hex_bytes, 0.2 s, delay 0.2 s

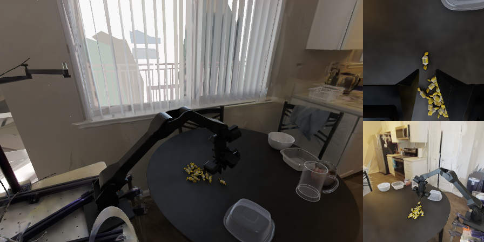R 200 552 691, 18 98 10, -74 20 -64, 28. Camera 644, 0 39 92, 100 -1 0

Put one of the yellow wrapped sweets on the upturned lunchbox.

8098048057F880B7F4ADC
